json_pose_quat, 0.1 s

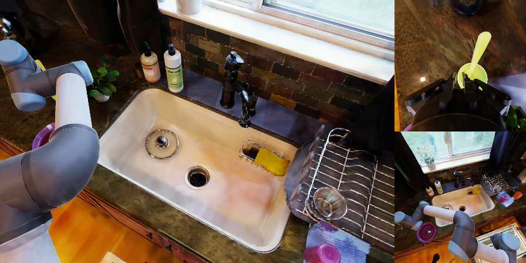R 829 -450 78, 38 -20 -90, -28 -96 9, 17. Camera -18 -148 805, 27 -47 -84, -88 -48 -1
{"arm": {"position": [0.829, -0.450, 0.078], "rotation": [0.074, 0.968, -0.128, 0.205], "gripper": 0.017}}

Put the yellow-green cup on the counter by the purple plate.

{"arm": {"rotation": [0.073, 0.968, -0.126, 0.206], "gripper": 0.026}}
